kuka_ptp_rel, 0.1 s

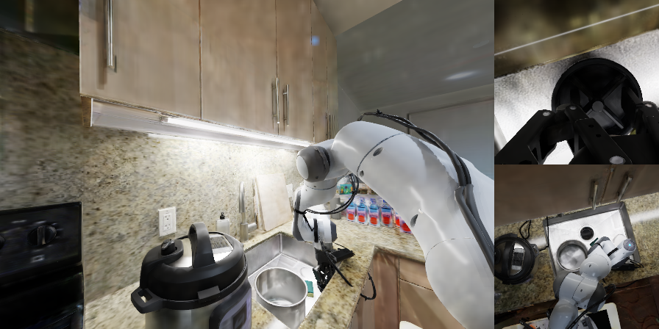R joints -32 52 -18 -105 27 145 -50, 361 -461 -127, -11 5 -99, 29 96 2, 40. Camera 117 321 436, 69 -73 1, -73 -69 -2

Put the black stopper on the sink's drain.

PTP_REL {A1 -0.08, A2 0.00, A3 0.09, A4 0.01, A5 -0.10, A6 0.08, A7 0.06}
GRIP(39.8)
